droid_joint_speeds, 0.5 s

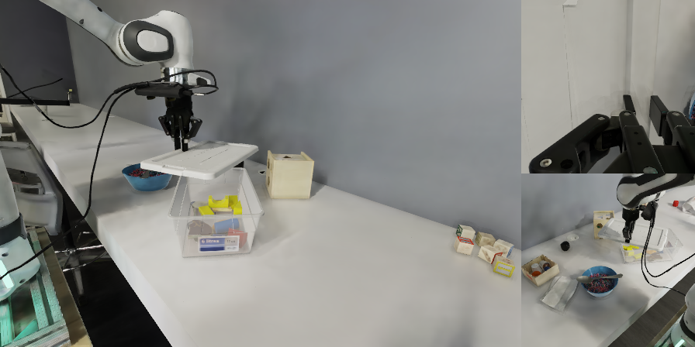R joints -5 -21 -2 -140 -2 121 -32, 429 -57 188, 1 -1 -100, -45 90 -1, 21. Camera 60 -749 367, 68 66 -32, 71 -71 6

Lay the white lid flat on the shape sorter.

[0.00, 0.42, -0.07, 0.50, 0.03, -0.08, -0.51, 1.00]
